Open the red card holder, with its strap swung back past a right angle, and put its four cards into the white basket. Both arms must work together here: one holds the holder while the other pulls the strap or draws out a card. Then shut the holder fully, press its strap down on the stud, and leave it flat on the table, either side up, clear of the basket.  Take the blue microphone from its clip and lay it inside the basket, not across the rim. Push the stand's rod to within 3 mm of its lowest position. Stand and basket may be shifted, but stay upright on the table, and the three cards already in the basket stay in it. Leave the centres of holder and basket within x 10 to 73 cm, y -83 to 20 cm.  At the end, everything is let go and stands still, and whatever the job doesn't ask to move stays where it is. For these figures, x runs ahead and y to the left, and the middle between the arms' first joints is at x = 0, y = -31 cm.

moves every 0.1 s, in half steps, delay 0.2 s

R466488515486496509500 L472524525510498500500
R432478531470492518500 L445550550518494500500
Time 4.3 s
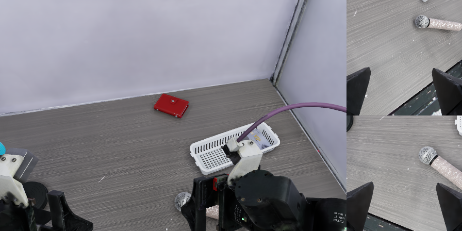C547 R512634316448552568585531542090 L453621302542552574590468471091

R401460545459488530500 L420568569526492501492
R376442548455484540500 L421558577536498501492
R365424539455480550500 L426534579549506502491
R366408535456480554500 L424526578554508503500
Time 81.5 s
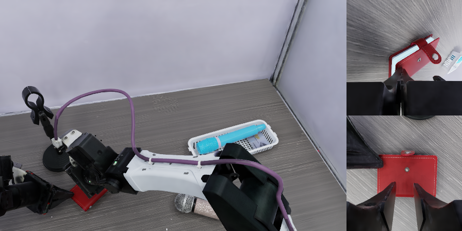C547 R440671347441568543559500581024 L427680344536573558536431563000

R502510502 L504534470485500505500
R502512500 L504532470485500505500
R502512500 L504534470485500505500
R500512500 L504534470485500505500
R502512500 L504532470485500505500
R502510500 L504534470483500505500
R502508500 L504532470483500505500
L504532470485500505500
L504532470485500505500
L504532470485500505500
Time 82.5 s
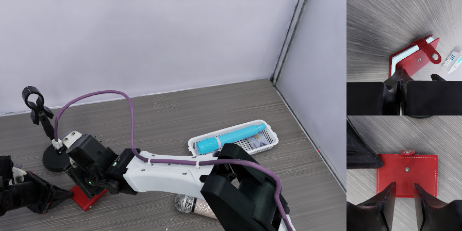C547 R440673347441568543559500581024 L427680344536573558536431563000

R497504505500498500491 L504534470485500505500
R492510511500494500491 L504532470485500505500
R485514515500492500486 L504532470485500505500
R477510520500490502492 L504534470485500505500
R466494528501490504495 L504532470485500505500
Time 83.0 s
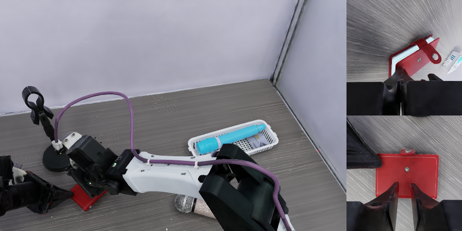C547 R440675347442569542558499581015 L427680344536573558536431563000

R458478534500492508500 L504532470485500505500
R454474535500494508500 L504534470485500505500
R457480532499494504500 L504534470485500505500
R461494529 L504534470485500505500
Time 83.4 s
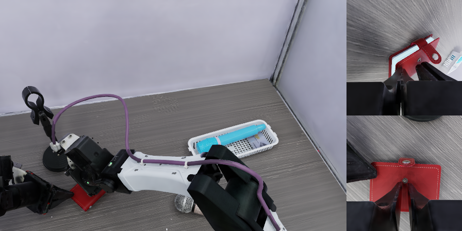C547 R436678351441569542556499583007 L427680344536573558536431563000

R466504526 L504534470483500505500
R471508523 L504534470483500505500
R475508521 L504532470485500505500
R487482514 L504532470485502505500
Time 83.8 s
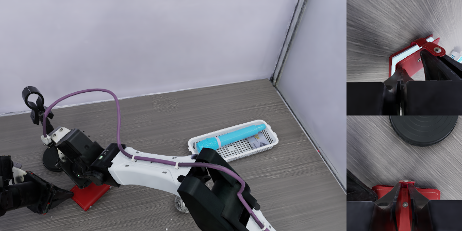C547 R429679356439567542556499583007 L427680344536573558536431563000

R498454510 L504534470485500505500
R515432499491504506500 L503526476487500503500
R519414496485510513500 L501518484491500502500
R534416485470526524500 L502502490496500501500
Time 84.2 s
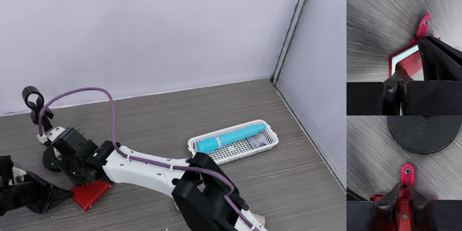C547 R426680358440569541556499583007 L427679344536573558536431563000

R543406478460538535500 L500484498498500500500
R544396474453548547500 L499468494503500496514
R543400472450554553500 L497452493507498495510
R532408472449556557500 L493442492520496490530
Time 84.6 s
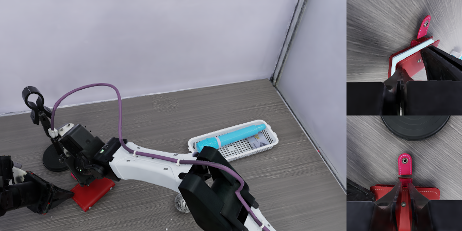C547 R432678356442571539565511576007 L427679344537573558536431563000

R526410475449558559500 L492442488532494484520
R523408476450558561500 L486434499545494479536
R525404479450560563500 L482414519560492478523
R526402481450560563500 L484400536568494477537
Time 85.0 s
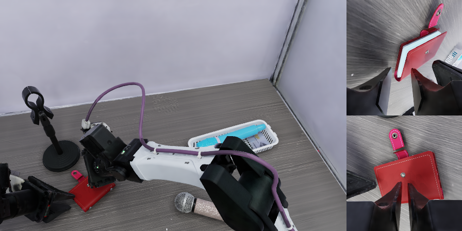C547 R442675350442571539578537549007 L427680338537572558532431565034

R524400483450560563500 L487404532567496481523
R524404483450560563500 L492414537561498484525
R526408481450560561500 L492432537551498488510
R531414480449560561492 L501444545544502493511
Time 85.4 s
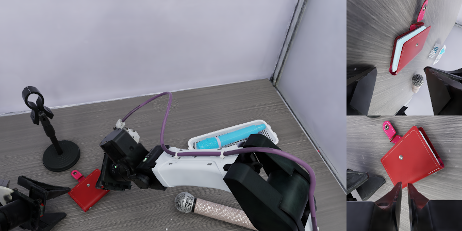C547 R449671346439568541578561514007 L426676337540556572520418553075

R533416480449560561492 L505462544536504495505
R518422492463544550500 L510468541527504497505
R504430501478528536500 L513476535520502500500
R494438511493516525500 L518480532514502501500
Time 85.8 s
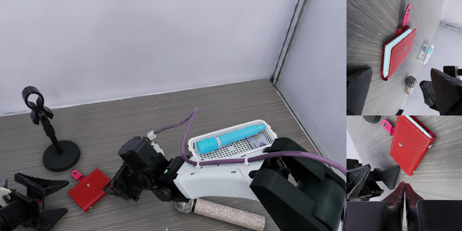C547 R455667341437565542562575477000 L425674340541545579516411542087

R496450509496508518500 L520484531510502500500
R498454508500506512500 L513484525508500500500
R501458506500504510500 L503484523506500501500
R501460504502502509500 L498484520506498501500
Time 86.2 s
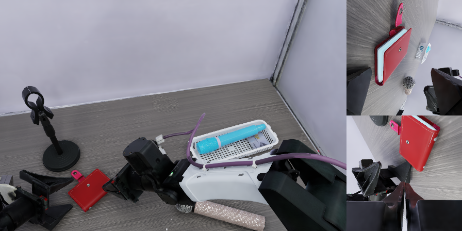C547 R455663341435563544553578467000 L428674342543541580516409539088

R502470502503500507500 L496484518506500501500
R500486500 L496484518506500501500
L496484518506500501500
R501512496 L496484518506500501500
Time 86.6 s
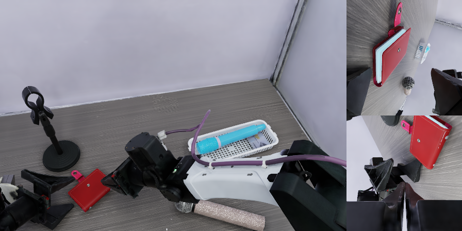C547 R455657342433559546549581467000 L429674343543541580515409539088

R501512496 L497486514506500501500
R501510496 L500486510506500501500
R500510498 L501486506506500501500
R500510498 L501486504506502501500
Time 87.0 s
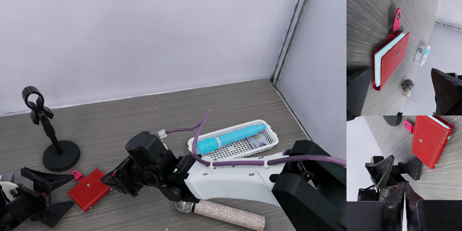C547 R455657342433559546548581467000 L428674344542542581515409539088

R500510498 L501488504506502501500
R500508500 L501488504506502499500
R500508500 L501488504
R500506500 L501488504
R500506500 L502488502
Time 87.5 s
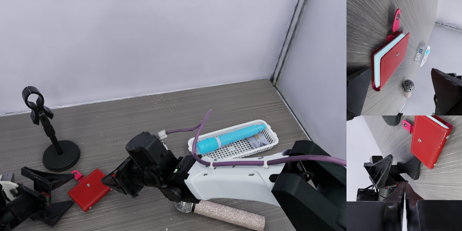C547 R455657342433559546549581467000 L428674344542542581516409539088

R500506500 L502490502
R500506500 L502492500
R500506500 L502494500
R500506500 L500496500
